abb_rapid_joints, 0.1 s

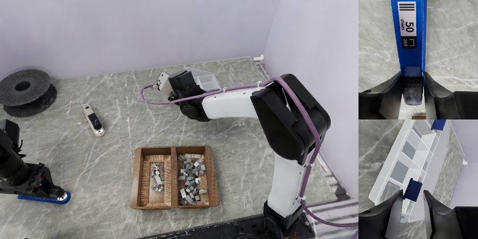R joints 29 105 62 6 31 -40, 451 -174 102, 85 -11 -52, 39 -54 75, 29. L joints 8 81 46 -54 -3 -65, 209 310 43, 3 4 -100, 96 -28 2, 28. Camera -137 -12 711, 62 -11 -77, -18 -98 0
T_ROB_R: MoveAbsJ [29.2,105.1,61.9,5.6,30.9,-39.7], vmax, fine, tool0;
T_ROB_R: g_MoveTo 28.9;
T_ROB_L: MoveAbsJ [8.4,80.6,46.5,-54.3,-2.8,-65.4], vmax, fine, tool0;
T_ROB_L: g_MoveTo 27.5;

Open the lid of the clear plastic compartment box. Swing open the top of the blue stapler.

T_ROB_R: MoveAbsJ [21.6,98.1,69.7,-9.8,21.5,-25.3], vmax, fine, tool0;
T_ROB_R: g_MoveTo 27.9;
T_ROB_L: MoveAbsJ [0.7,79.6,43.2,-56.6,3.3,-69.1], vmax, fine, tool0;
T_ROB_L: g_MoveTo 21.1;
